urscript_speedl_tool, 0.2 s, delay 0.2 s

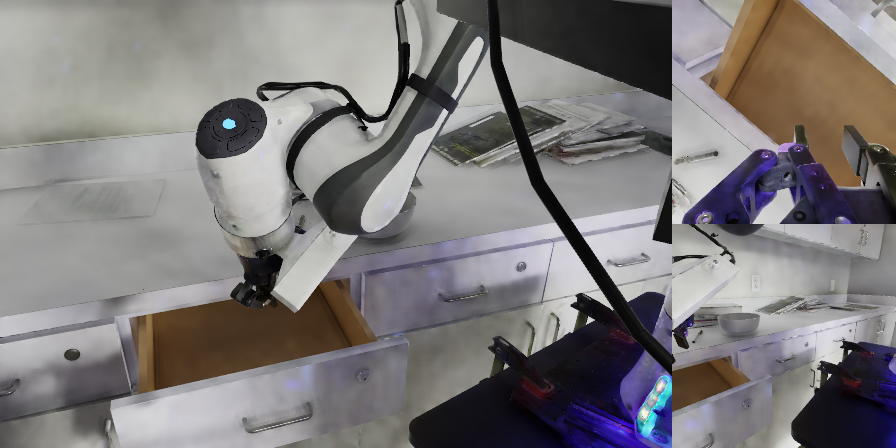R -85 438 645, 5 87 49, -57 43 -70, 33. Camera 504, 0 45 89, 100 0 0

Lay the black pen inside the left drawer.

speedl(in_tool([-0.232, -0.148, 0.084, -0.19, 0.29, 0.93]), a=5)
rq_move(157)
